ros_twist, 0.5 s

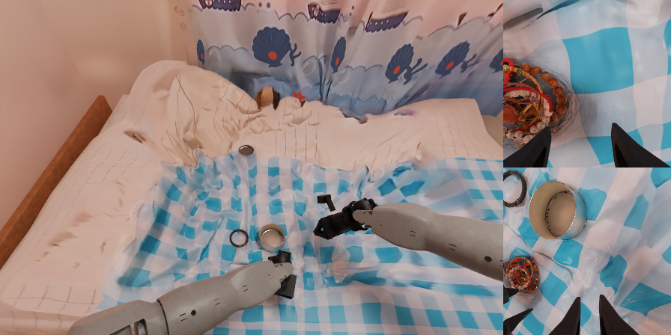R 532 -170 175, 14 45 -88, 42 -83 -36, 15. L 374 -33 61, 1 -8 -100, -27 -96 8, 50. Base. Camera 158 61 981, 63 0 -77, 0 -100 0

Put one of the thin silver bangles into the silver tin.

right_twist: {linear: {x: 0.000, y: 0.000, z: 0.000}, angular: {x: 0.00, y: 0.00, z: 0.00}}
right_gripper: {position: 0.015}
left_twist: {linear: {x: 0.000, y: 0.001, z: -0.022}, angular: {x: 0.01, y: -0.01, z: -0.01}}
left_gripper: {position: 0.032}
cmd_vel: {linear: {x: 0.000, y: 0.000}, angular: {z: 0.000}}
